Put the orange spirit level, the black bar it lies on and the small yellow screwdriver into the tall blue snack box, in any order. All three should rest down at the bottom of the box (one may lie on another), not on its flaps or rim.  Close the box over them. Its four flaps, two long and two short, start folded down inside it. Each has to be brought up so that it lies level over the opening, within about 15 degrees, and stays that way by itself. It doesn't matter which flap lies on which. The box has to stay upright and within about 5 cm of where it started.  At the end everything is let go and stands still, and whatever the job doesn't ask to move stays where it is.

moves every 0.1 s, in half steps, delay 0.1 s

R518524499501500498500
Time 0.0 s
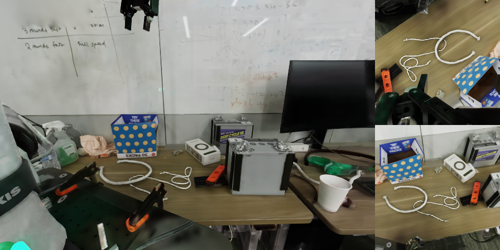C518 R454471396479598498418483554088e433399283

R534550498503500495500
R551572499503498493500
R547564498503498493500
R550568497503496493495
R552568498504496491495
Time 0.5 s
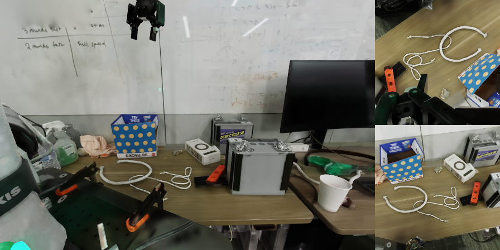C518 R460481396481598499418484554087e434399284

R558574498504496491500
R547560498503496493500
R550564497503496493500
R552566498504496491500
R558574498505496489500
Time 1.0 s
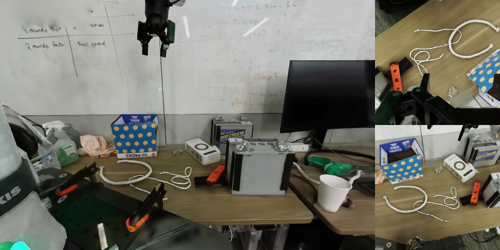C518 R469493395485599501417487554083e435399286

R547560498504496491500
R549564499503496493494
R552566498504496491494
R558574498504496491500
R547560498503496493500
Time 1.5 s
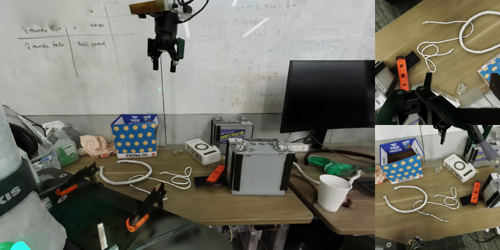C518 R477506395489599502416490553077e437399290

R549564499503496493500
R553566500504496491500
R560574499505496489500
R549560499504496491500
R550564497503496493495
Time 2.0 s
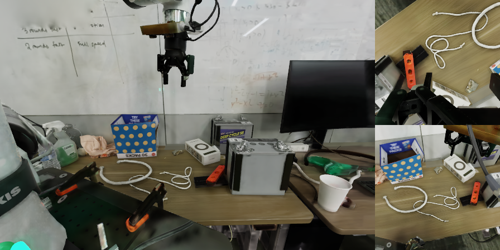C518 R486518394493600504415492553077e441400296

R552566498504496491495
R558574498504496491500
R549562499503496493500
R551564499502496492500
R555568501502496490500
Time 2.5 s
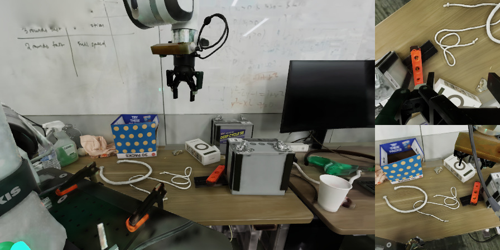C518 R494530394497600506415494552072e446402303

R559574501504494491500
R548562500503494493500
R548566500503496493495
R548570500504496491495
R552578502505496489500
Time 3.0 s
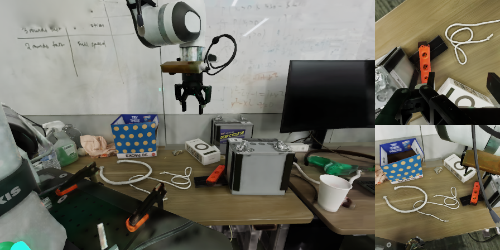C518 R502542393501600508415497552066e451405311

R544564501502496492500
R541570501502496492500
R544574505502494490500
R549582509505494489500
R542568509503494493500
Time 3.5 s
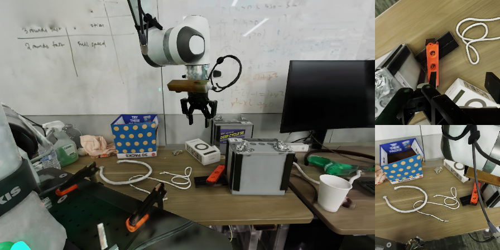C518 R508556393506599509414500551066e457411319

R542574509502496492500
R541578512504496491500
R542586515504496491500
R536572512503496493500
R536578512502496492500
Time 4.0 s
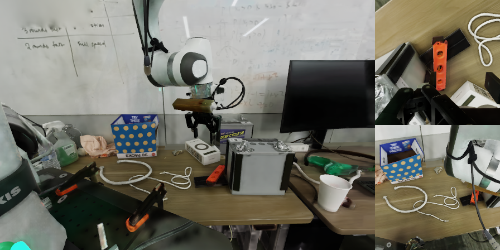C518 R513570392509599511414503551066e463418328

R535582514504494491500
R536590517505494489500
R531574514504494491500
R531580514502496490500
R533584515502496490500
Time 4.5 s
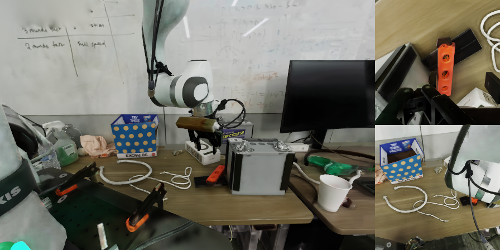C518 R516584393513598513414505550066e469429336

R534586516504496491500
R530576516504496491500
R528570515504496491500
R526560514503496493500
R526552514502496492500
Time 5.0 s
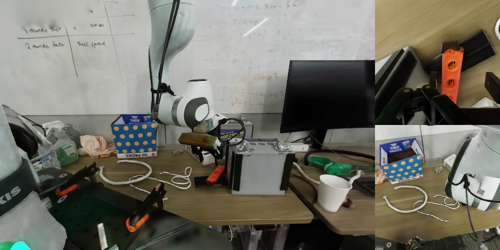C518 R519598393517598514414507550066e473440343

R525544514502496492500
R522536515503496493500
R520530514503496495500
R516526514503496495500
R516522512503496495500
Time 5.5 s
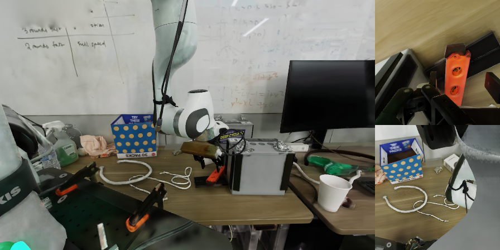C518 R521604393518597515414508550066e475447346

R516520512503496495500
R515520509501496494500
R515516509501496494500
R514510509500496496500
R511506510
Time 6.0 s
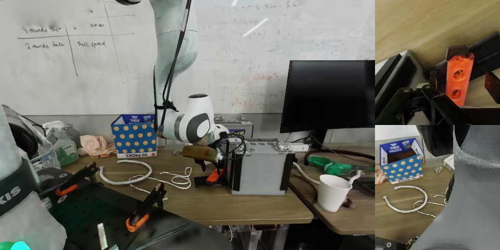C518 R522608394519597515414509550066e476450347

R510502511
R509500509
R509500509
R506500505
R505502504
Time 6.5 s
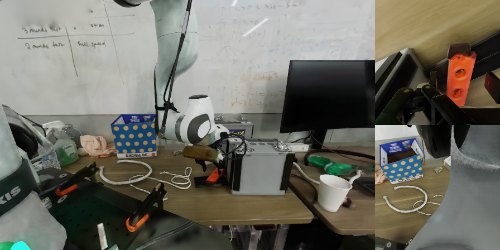C518 R523608395520597516413510549066e476451347

hold
hold
hold
hold
hold
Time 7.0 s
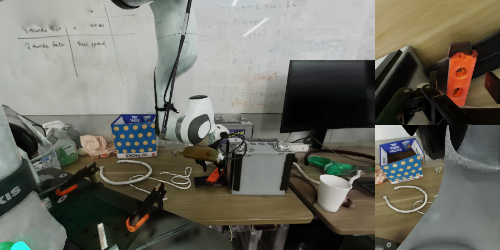C518 R523608395520597516413511548066e475453348

hold
R495528502500504500500
R492558503499508502500
R491564505499508502500
R495570506500508500500
R498566508503508499500
R503546508503508499500
R504528506503508499500
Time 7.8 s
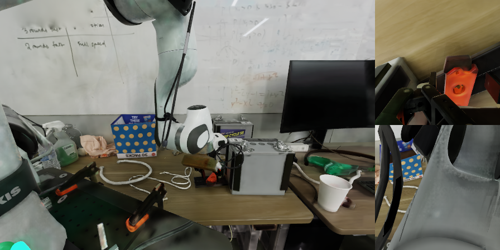C518 R522619395520597515413511548066e476460351

R504512506502510501500
R504502506502510501500
R502498505502510501460
R501498503502508501460
R497500501499506502460
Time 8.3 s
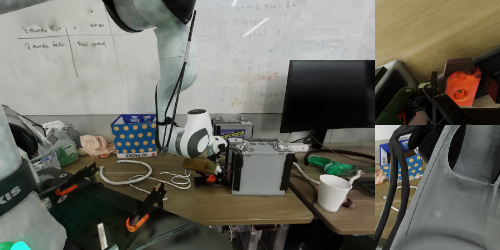C518 R523621395521597515414511550054e476463351

R496500500499504502460
R496502500499502502460
R496502498499502502460
R499502497499500502460
R499502497499500502460
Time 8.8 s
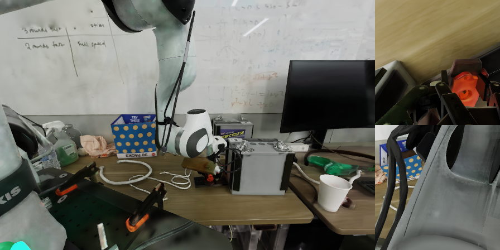C518 R523620396521597515415511551041e476463352

hold
hold
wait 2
R492480498
R485460500
R478414501
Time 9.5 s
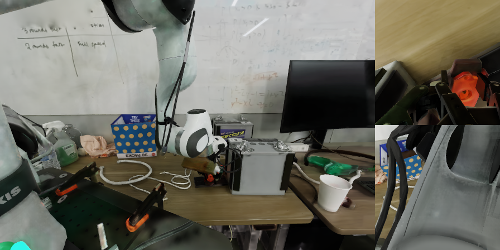C518 R523621396521597515415510551041e475460351

R469368501
R462328500
R465352495
R462344487
R452346489
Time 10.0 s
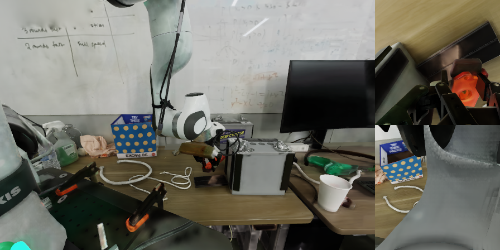C518 R519602399520597515415509551041e469446348

R443338495
R426334512498510504490
R436372510500510504490
R426376516500516509490
R420384525499518511490
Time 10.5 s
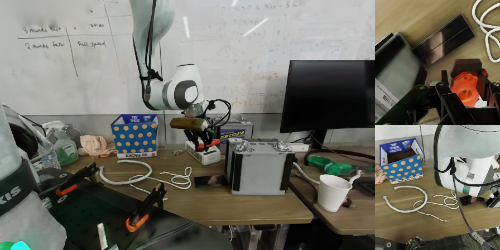C518 R509580403518597513416508554041e457428341

R411382536499522513490
R399376550500524513490
R393374559500526513490
R394376563502526514490
R399380566502526514490
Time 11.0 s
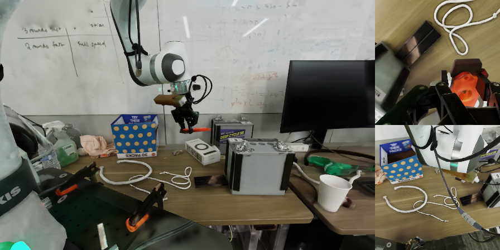C518 R491561413511599509425502566041e446418334

R400388568502526514490
R401394571500526515490
R410412566500524513490
R419428561501522512490
R427442557502520510490
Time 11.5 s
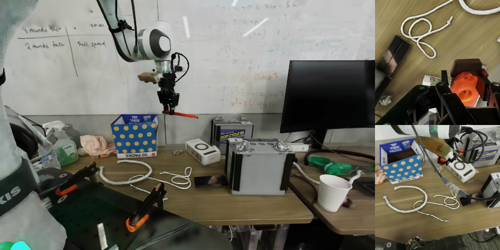C518 R472545426502600507435496576041e439413329

R450460541501516507490
R449464543501516507490
R445468547500518509490
R434468557499520511490
R446476550500516509490
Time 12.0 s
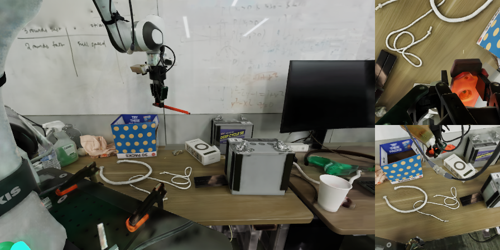C518 R460539433496600506444493583041e437413329

R443482555501518507490
R442488559500520509490
R433490564500522509490
R448492555501516507490
R446496559501516507490
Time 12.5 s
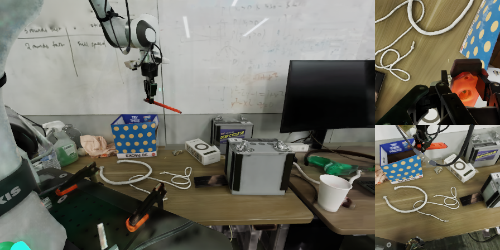C518 R447536441490599507454490588041e434415333

R444498560500518509490
R434498566499520511490
R450498556499516506490
R446500559499518506490
R443500562499518506490
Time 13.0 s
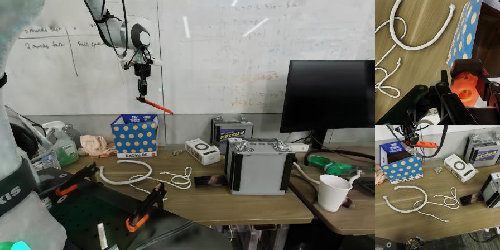C518 R436536449484599507463488592041e432419337

R433500568500520509490
R446498559501516507490
R445500561501518507490
R442500563500520509490
R433500568499522511490
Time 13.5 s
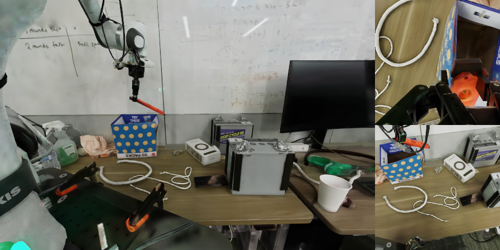C518 R423536457479597508473487596041e429424342

R449500558501518507490
R445500561501518507490
R442500563500518509490
R436498567500520509490
R448498560501516507490
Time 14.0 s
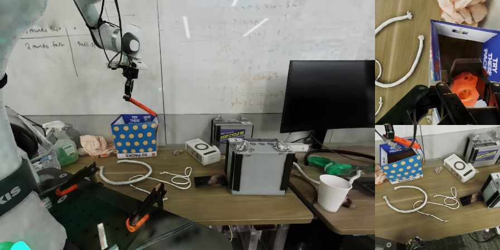C518 R411536465473596509484486598041e427430347

R454500556499516506490
R460500552499514506490
R467500548500514504490
R471498544502512505490
R475498539501510503490
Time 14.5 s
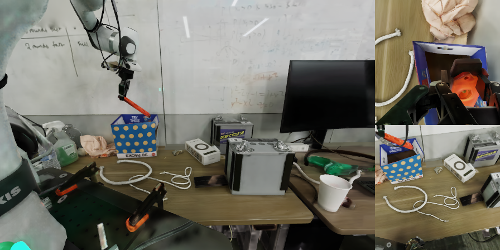C518 R402537472470595510492487599041e425436351

R480498533501510503490
R486498531502508501490
R487498529502508501490
R487496527502508501490
R487496527501508503490
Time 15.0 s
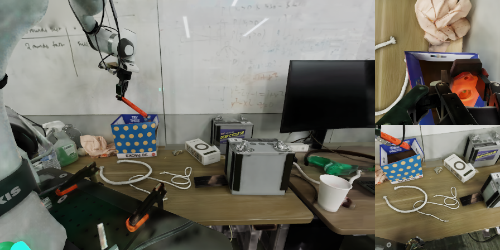C518 R398537475468594511496487599041e424439353

R491496524502506501490
R497496521
R501498516
R502496514
R503496512
